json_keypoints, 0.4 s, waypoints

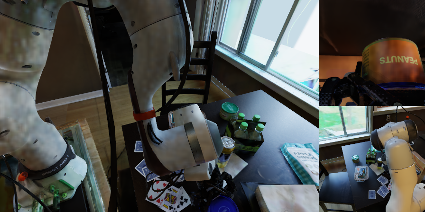R 375 -372 67, -4 -64 -77, 100 -8 1, 85. Camera 161 -405 629, 38 66 -65, 85 -52 -3
{"arm": {"points": [380.2, -295.3, 159.4, 322.8, -367.6, 66.3, 428.0, -375.6, 67.4]}}

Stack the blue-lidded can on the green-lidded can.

{"arm": {"points": [386.3, -286.9, 289.4, 347.9, -360.5, 196.8, 413.4, -365.6, 197.0]}}
